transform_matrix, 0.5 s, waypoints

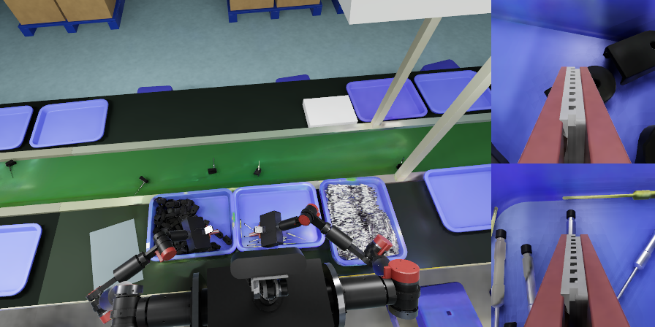R 331 10 16, 7 72 -69, 100 -6 5, 0. L 351 174 42, 26 -65 -72, -96 -26 -10, 0. Camera -99 41 1347, 52 -2 -85, -8 -100 -3
right matrix: 0.004 0.997 0.074 0.331 0.696 -0.056 0.716 0.010 0.718 0.048 -0.694 0.016; gripper: 0.000
left matrix: 0.122 -0.959 0.255 0.351 -0.715 -0.263 -0.648 0.174 0.689 -0.104 -0.718 0.042; gripper: 0.000

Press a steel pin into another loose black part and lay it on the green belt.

right matrix: 0.006 0.997 0.073 0.329 0.699 -0.057 0.713 0.006 0.716 0.047 -0.697 0.030
left matrix: 0.123 -0.959 0.256 0.351 -0.714 -0.264 -0.648 0.175 0.689 -0.103 -0.717 0.043
